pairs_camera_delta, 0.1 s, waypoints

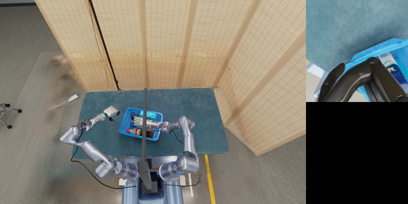R -114 175 1389, 2 42 91, -100 -2 3, 62, tips -37 84 120, -50 136 130, -45 78 79, -57 79 65, -69 78 50. L -326 133 1338, 21 66 72, 63 -65 41, 49, tips 16 88 122, 34 131 138, 36 77 86, 48 79 70, 62 79 57. Camera 1380, -1 -54 -84

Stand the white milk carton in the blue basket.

R: position x=+0 y=+7 z=+9 rotation rx=+0.0 ry=+0.0 rz=-0.2 grip=-26 thumb thumb_x=+0 thumb_y=+0 thumb_z=+0 index index_x=+0 index_y=+0 index_z=+0 little little_x=+0 little_y=+0 little_z=+0 | L: position x=+0 y=+1 z=+0 rotation rx=+0.0 ry=-0.1 rz=-0.1 grip=+7 thumb thumb_x=+0 thumb_y=+1 thumb_z=-1 index index_x=+0 index_y=-1 index_z=+0
